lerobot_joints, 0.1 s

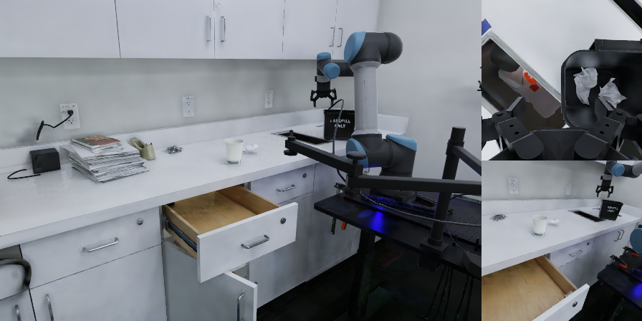R joints -215 -73 87 -119 -99 14, 601 -299 198, 12 -27 -96, -76 -64 9, 85. Camera -559 1314 457, 73 -62 -30, -64 -76 1
{"j1.pos": -214.6, "j2.pos": -72.8, "j3.pos": 87.1, "j4.pos": -119.0, "j5.pos": -99.0, "j6.pos": 13.5, "grip.pos": 100}

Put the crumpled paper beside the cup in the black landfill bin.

{"j1.pos": -214.6, "j2.pos": -73.1, "j3.pos": 86.8, "j4.pos": -118.9, "j5.pos": -99.1, "j6.pos": 13.5, "grip.pos": 100}
